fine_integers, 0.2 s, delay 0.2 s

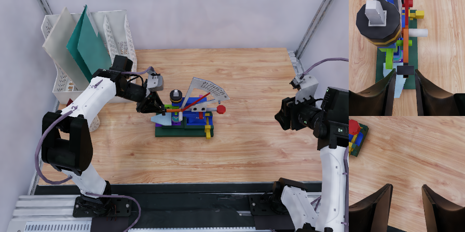R 228 -300 241, 78 26 -57, 34 -94 4, 40. L 305 100 178, -1 -88 -48, -100 2 0, 22. Camera -200 51 920, 53 0 -85, -1 -100 -1
22801,-29981,24147,-26331,-4941,-13918,4011,30529,10010,17764,15524,-15770,9231,2170

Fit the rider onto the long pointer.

22773,-29972,24128,-26331,-4944,-13918,4086,30602,10074,17300,14538,-14988,9960,0
